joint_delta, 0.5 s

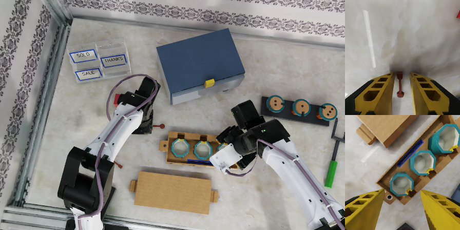R joints 30 113 90 -65 -14 -106, 309 -81 86, -9 22 -97, 70 71 10, 66. L joints -15 120 84 -54 1 -111, 374 205 12, 0 0 -100, 99 11 0, 26. Camera 188 83 946, 24 3 -97, 13 -99 0

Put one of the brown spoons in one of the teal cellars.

R500500500500500500499 L499501503490500499474
